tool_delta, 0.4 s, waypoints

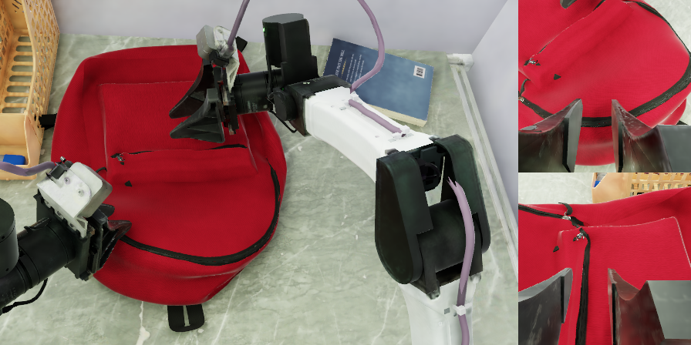R -49 633 456, -97 18 -14, -14 2 99, 32. L -114 617 283, 61 30 74, 77 -1 -63, 27. Camera 760, 10 86 51, 99 -12 0

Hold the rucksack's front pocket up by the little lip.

R460488504500500500501 L500500500500500500502
